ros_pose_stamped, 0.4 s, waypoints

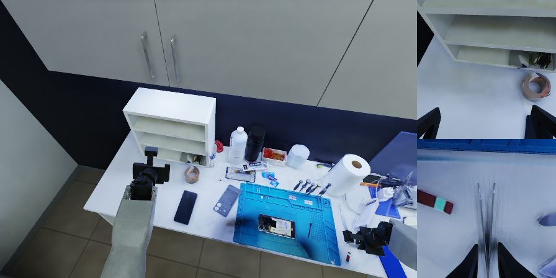R 368 -592 14, 1 0 -100, 98 -18 1, 19. L 603 283 285, 79 7 -60, -1 -99 -13, 89. Base. Camera 157 61 1002, 64 0 -77, 0 -100 0
right_pose: {position: {x: 0.3680, y: -0.5919, z: 0.0135}, orientation: {x: 0.768, y: 0.640, z: 0.002, w: 0.003}}
right_gripper: {position: 0.0193}
left_pose: {position: {x: 0.6029, y: 0.2834, z: 0.2850}, orientation: {x: -0.895, y: 0.034, z: -0.441, w: 0.056}}
left_gripper: {position: 0.0890}
base: {forward: 0.0000, left: 0.0000, turn_left: 0.000}

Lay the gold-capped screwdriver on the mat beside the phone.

right_pose: {position: {x: 0.3659, y: -0.5903, z: 0.0141}, orientation: {x: 0.764, y: 0.645, z: 0.001, w: 0.001}}
right_gripper: {position: 0.0216}
left_pose: {position: {x: 0.6029, y: 0.2836, z: 0.2851}, orientation: {x: -0.895, y: 0.034, z: -0.441, w: 0.056}}
